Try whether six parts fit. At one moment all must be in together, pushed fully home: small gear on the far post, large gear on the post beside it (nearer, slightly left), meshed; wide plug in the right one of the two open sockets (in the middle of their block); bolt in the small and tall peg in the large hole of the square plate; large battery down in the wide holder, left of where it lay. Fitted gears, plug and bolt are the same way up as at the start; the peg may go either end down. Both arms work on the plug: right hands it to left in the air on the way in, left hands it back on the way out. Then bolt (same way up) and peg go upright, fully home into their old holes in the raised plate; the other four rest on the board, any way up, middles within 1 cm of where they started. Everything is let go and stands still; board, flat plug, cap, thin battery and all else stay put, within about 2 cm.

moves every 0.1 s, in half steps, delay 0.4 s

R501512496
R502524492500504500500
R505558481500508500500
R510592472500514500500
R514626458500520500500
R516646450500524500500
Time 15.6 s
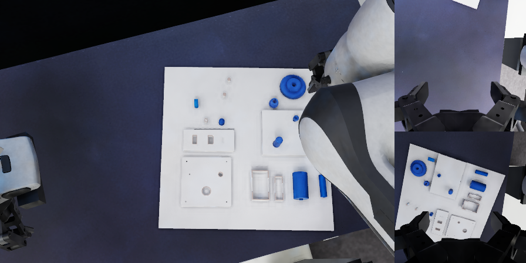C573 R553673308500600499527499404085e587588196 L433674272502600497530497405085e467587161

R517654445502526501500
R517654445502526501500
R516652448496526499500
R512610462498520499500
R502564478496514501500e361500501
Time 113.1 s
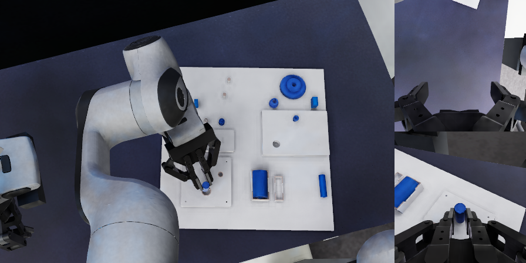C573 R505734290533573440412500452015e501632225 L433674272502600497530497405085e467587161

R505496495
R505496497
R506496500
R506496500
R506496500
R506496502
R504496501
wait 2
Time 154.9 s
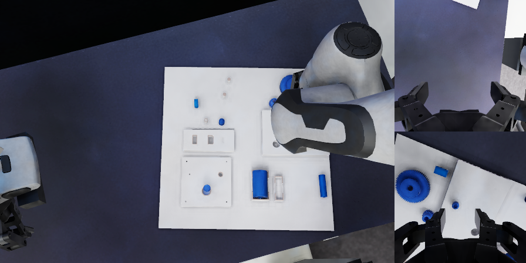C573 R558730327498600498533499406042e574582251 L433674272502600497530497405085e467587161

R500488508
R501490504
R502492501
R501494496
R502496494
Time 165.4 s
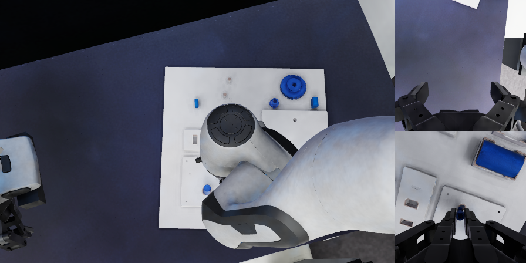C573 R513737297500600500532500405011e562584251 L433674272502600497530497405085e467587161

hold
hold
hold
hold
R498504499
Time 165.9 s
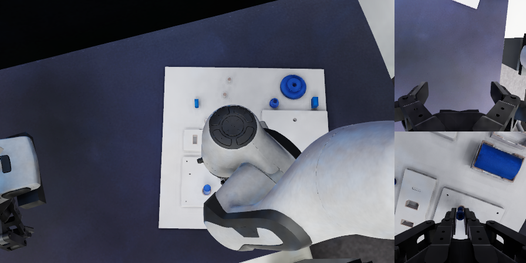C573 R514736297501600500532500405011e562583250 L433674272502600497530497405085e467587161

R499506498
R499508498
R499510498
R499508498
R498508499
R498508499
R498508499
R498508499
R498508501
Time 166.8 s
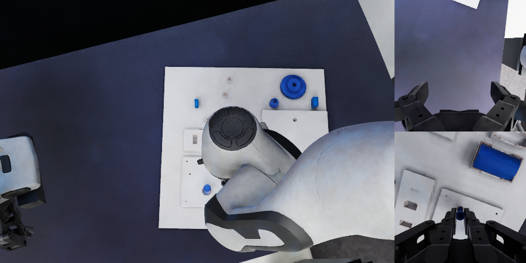C573 R515737297501600501532500405011e562583250 L433674272502600497530497405085e467587161

R498508501
R498508501
R496508501
R494506500
R494504500
R496502501
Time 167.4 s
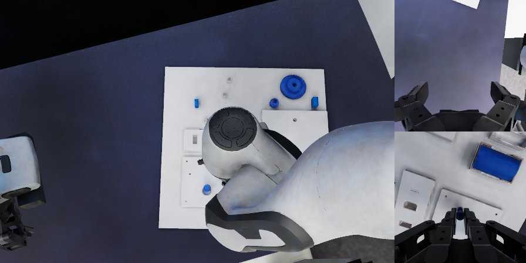C573 R515737297501600501532500405011e562583250 L433674272502600497530497405085e467587161

R496500501
R496500501
R496496501
R496492501
R498492501
R498492501
R500496500
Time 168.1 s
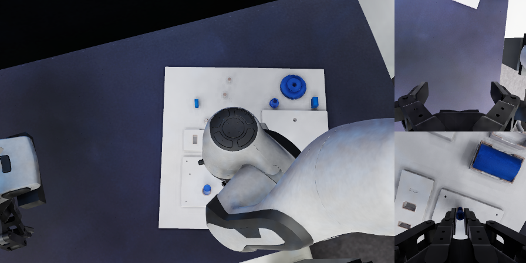C573 R515737297501600500532500405011e562583251 L433674272502600497530497405085e467587161

R500498500
R500500500
R500502500
hold
hold
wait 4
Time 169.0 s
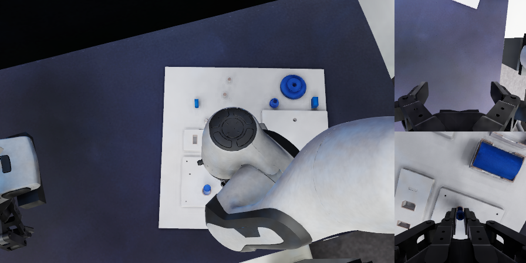C573 R514738297500600500532500405011e562584251 L433674272502600497530497405085e467587161

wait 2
R499504502
R499510504
R499512504
R499516502
R498516501
R498516501
R498510501
R500508500
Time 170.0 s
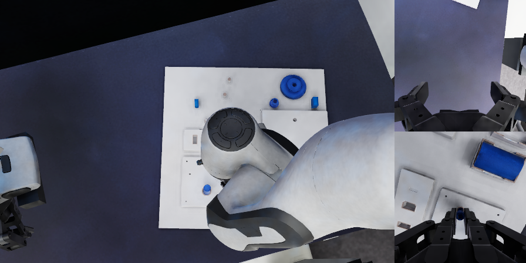C573 R514739297501600500532500405011e562584252 L433674272502600497530497405085e467587161

R500508500
R500508500
R500508500
R500508500
R500508500
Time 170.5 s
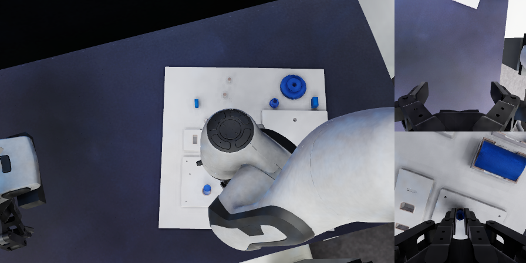C573 R514740297501600500532500405011e561585254 L433674272502600497530497405085e467587161

R500508500
R500504500499500502531
R501502498499500502531
R501502498499500502531
R501502498499500502520
R501500498499500502508
hold
R501490498
R501478498
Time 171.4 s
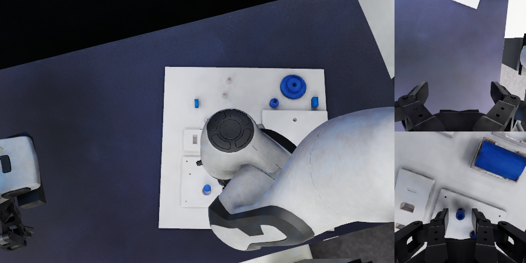C573 R514740297501600500532500405038e561585254 L433674272502600497530497405085e467587161

R509460506499496502500
R517442515500492500500
R550442553502464499500
R576446585503438497500
R601460610503422497500
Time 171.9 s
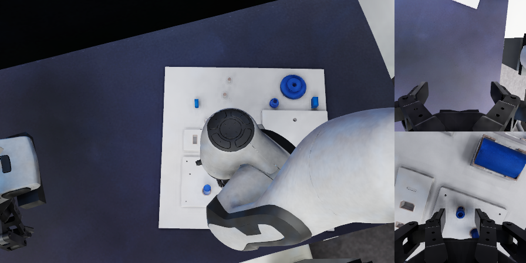C573 R513740297500600500531500405042e561584254 L433674272502600497530497405085e467587161

R611472624501416496500
R612480628501412498500
R606486626499408498500
R594494619499410498500
R585502612497414497500
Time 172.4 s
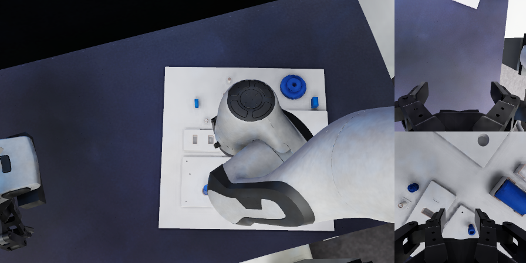C573 R522734309499600500559501419042e565583251 L433674272502600497530497405085e467587161

R566516593497428497500
R552526574497440497500
R531530546497460497500
R516530525497476497500
R505518514497486497500
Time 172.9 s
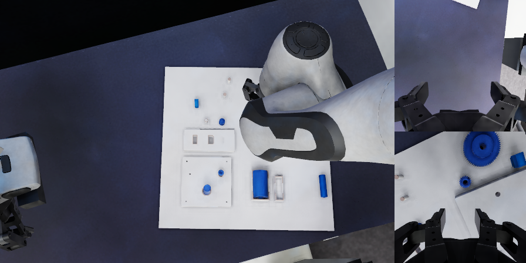C573 R542731332499600502593502463042e570585258 L433674272502600497530497405085e467587161

R502506509499492498500
R504498509501494498500
R504492507502494499500
R504492507502494499500
R505492505502494499500
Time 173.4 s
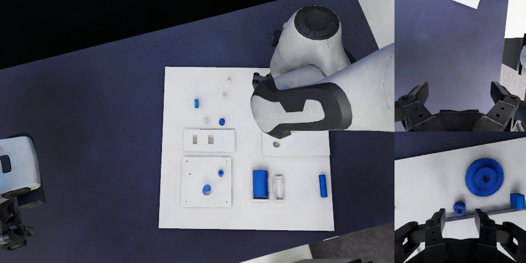C573 R547737339499600499598501481042e572588267 L433674272502600497530497405085e467587161

R505492505
R505494504
R506494502
R504496499
R504496499
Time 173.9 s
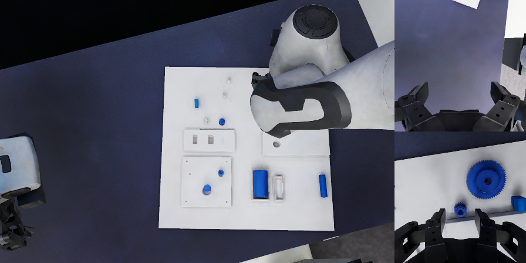C573 R547737339500600500599500483042e572589268 L433674272502600497530497405085e467587161

R502496499
R501496498
R501496498
R501496498
R501496498
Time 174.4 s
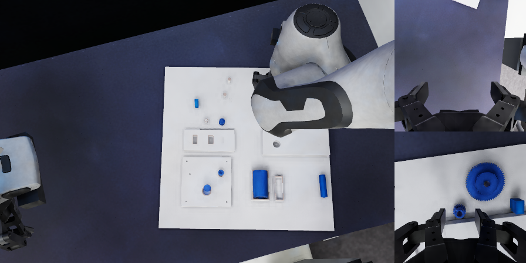C573 R547737340500600500599500484042e573589268 L433674272502600497530497405085e467587161

R501496498
R501496498
R501496498
R499498496
R499500496
R500500494
R500500494
R499500496
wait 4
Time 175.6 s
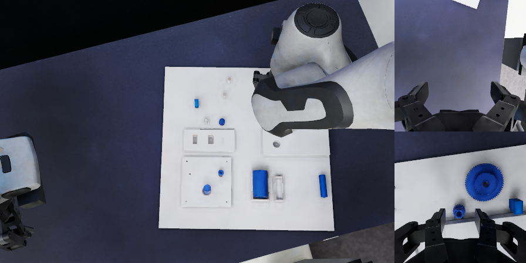C573 R547736340500600501599500484042e573588268 L433674272502600497530497405085e467587161

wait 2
R500512500
R498522499
R498530499
R496536501
R495534505
R496532507
R495528509
R495526511
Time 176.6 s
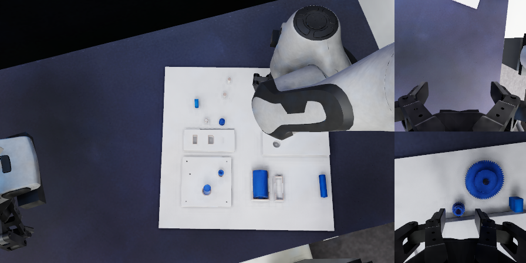C573 R547737339500600500599500485042e573588267 L433674272502600497530497405085e467587161

R495526511
R495524511
R495524511
R494518509
R493510511
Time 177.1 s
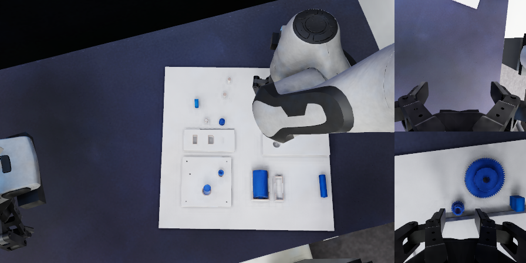C573 R548738338500600500599500485042e573589268 L433674272502600497530497405085e467587161

R494502509
R498496508
R501494502
R502494499
R503496497
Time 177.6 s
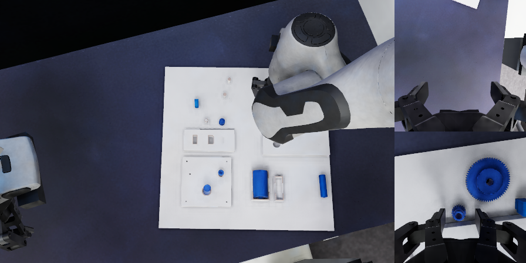C573 R547741339500600500599500484042e572591271 L433674272502600497530497405085e467587161

R504496495
R504496495
R504496495
R504496495
R504496495
R504496495
R503496497
R503494497
R503494497
R502494499
R501494498
R501498498
R501500498
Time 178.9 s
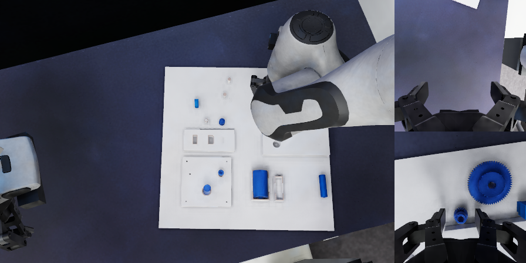C573 R547741340500600500599500484042e572591272 L433674272502600497530497405085e467587161

R501502496500500500460
R501502498500500500460
R501502498500500500460
R501502498500500500474
R501502498500500500486
R501502498500500500486
R500502500500500500486
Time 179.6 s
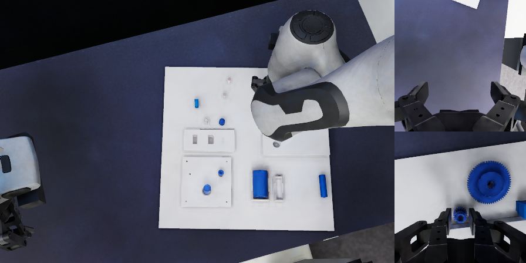C573 R547741340500600500599500484014e572591271 L433674272502600497530497405085e467587161

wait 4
R500488500
R500474500
R476450512
R452428524
R408430548
R374442567
R360464574
R360484572496504505490
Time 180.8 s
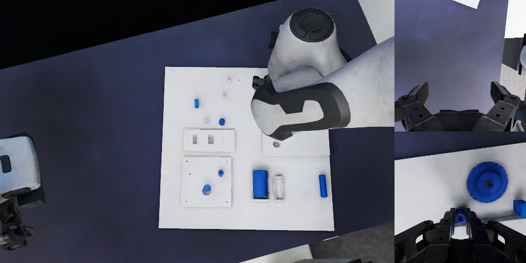C573 R547739340501600500599499485014e572590270 L433674272502600497530497405085e467587161

R393524558495502505490
R426556544493502504490
R458570532493502504490
R477568525495502503490
R484550522
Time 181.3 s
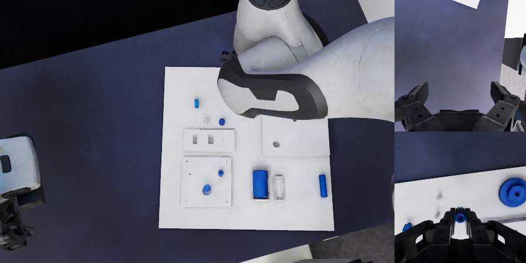C573 R528726349502600503599498484014e568589268 L433674272502600497530497405085e467587161

R482532522
R480518521
R478512519
R478512519
R481514516
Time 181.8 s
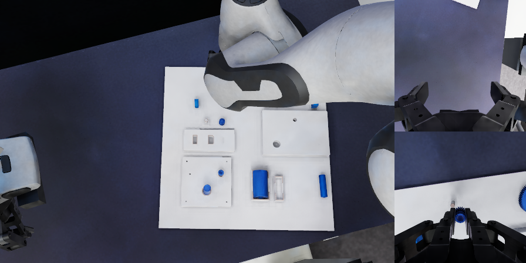C573 R523734352502600500599498483014e566594276 L433674272502600497530497405085e467587161

R489514511
R494512507
R499506504
hold
R502496499
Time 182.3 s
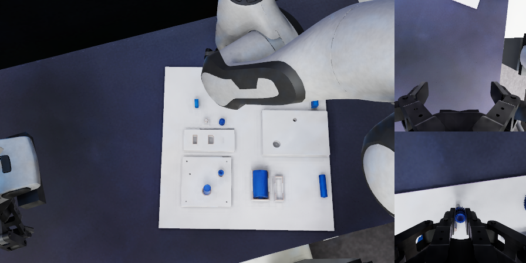C573 R521735354501600501599499484014e565596277 L433674272502600497530497405085e467587161

R502494499
R503494497
R503494497
R503494497
R503494497
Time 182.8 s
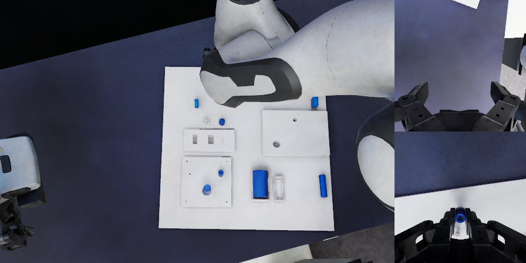C573 R521736355500600500599500483014e564597279 L433674272502600497530497405085e467587161

R503494497
R503494497
R503494497
R503494497
R503494497
R501496496
R502498494
R502500492
R502500492
R501500496
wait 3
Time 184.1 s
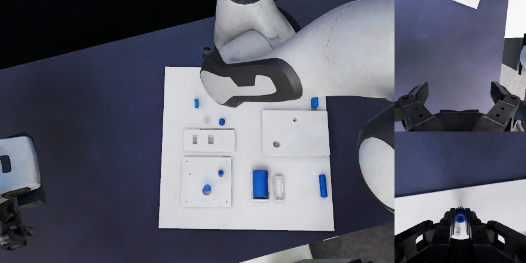C573 R521736354500600501599500483014e565596279 L433674272502600497530497405085e467587161

R498504499
R497506497
R499508498
R498510499
R496508501
R496508501
R495508503
R495508503
